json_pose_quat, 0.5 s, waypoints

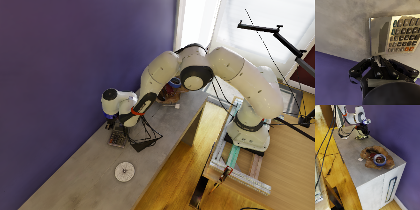R 688 268 15, 20 -2 -98, -19 98 -6, 20. Camera 135 698 1032, 30 -54 -79, -88 -48 0
{"arm": {"position": [0.688, 0.268, 0.015], "rotation": [0.100, -0.099, 0.990, -0.021], "gripper": 0.020}}

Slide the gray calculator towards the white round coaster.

{"arm": {"position": [0.628, 0.242, 0.016], "rotation": [0.002, 0.108, 0.994, 0.000]}}
